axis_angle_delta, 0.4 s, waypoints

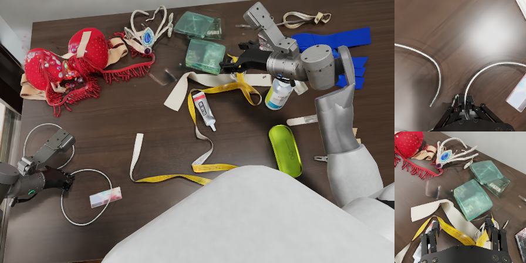R 465 -322 183, 77 22 -59, 28 -96 0, 72. L 457 206 25, 15 -31 -94, -90 -44 0, 5. Camera 100 15 874, 31 -19 -93, -53 -85 0

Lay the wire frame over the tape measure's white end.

left position: -0.1 -0.2 3.0; rotation: 0.06 -0.11 0.99 0.1; gripper: 0.0
